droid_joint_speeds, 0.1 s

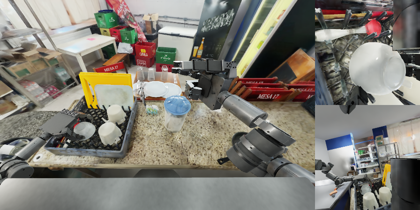R joints 148 -93 21 117 -14 -99 -29, 386 -85 530, -11 98 16, -54 -19 82, 162, tips -101 3 163, -213 -171 120, -193 -197 120, -51 -80 42, -35 -101 41. L joints -72 -16 -64 106 108 -34 12, 388 486 116, 3 -12 -99, 94 35 -2, 83, tips -105 34 154, -151 135 142, -128 155 144, -47 84 40, -28 103 41. Torso joints 60. Base. Camera 35 1 744, 68 -1 -73, 0 -100 1

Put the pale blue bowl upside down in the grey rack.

[0.00, 0.00, 0.00, 0.00, 0.00, 0.00, 0.00, 0.00, 0.000, 0.000, 0.000, 0.000, 0.000, 0.000, 0.000, 0.000, 0.000, 0.000, 0.000, 0.000, 0.000, 0.000, 0.000, -0.02, -0.05, 0.01, -0.07, 0.07, 0.00, -0.03, 0.56, 0.000, 0.000, 0.000, 0.000, 0.000, 0.000, 0.000, 0.000, 0.000, 0.000, 0.000, 0.000, 0.000, 0.000, 0.000, 0.000, 0.000, 0.000, 0.00]
